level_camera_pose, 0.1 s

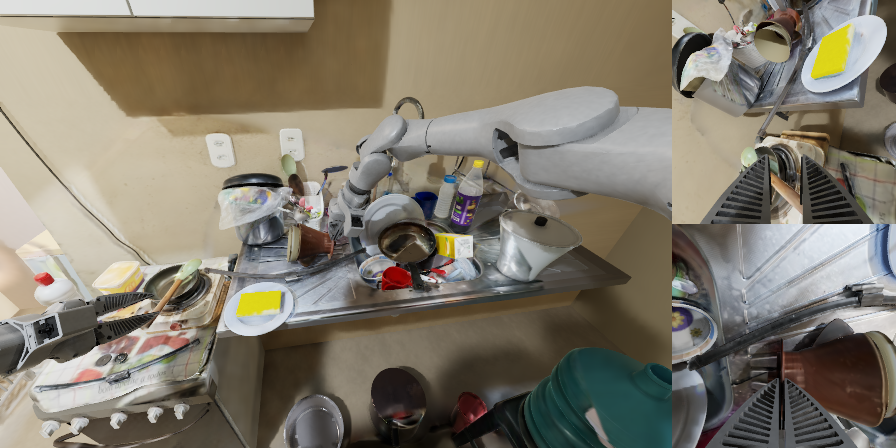R -11 481 651, -28 90 35, -96 -23 -17, 3. L -438 470 369, 27 56 79, 38 69 -62, 35. Base. Camera 567, -1 55 83, 100 1 0
R497620413472590535404477483003 L390617342527556579538569438035 B500500500

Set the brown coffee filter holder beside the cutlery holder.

R497621413473590535404477483027 L390617342527556579538569438037
